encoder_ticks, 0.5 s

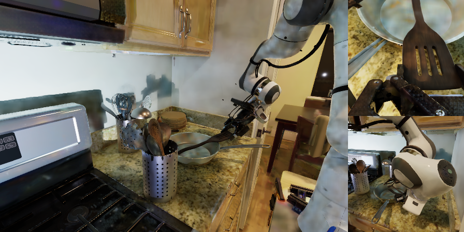R joints -18 15 -31 -135 61 116 33, 411 -229 87, 43 58 -70, 81 -59 0, 73. Camera 120 567 452, 59 -74 -31, -78 -63 2
1847,2214,1698,511,2744,3364,2429,73

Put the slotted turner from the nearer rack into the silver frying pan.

1839,2215,1708,510,2747,3365,2428,33
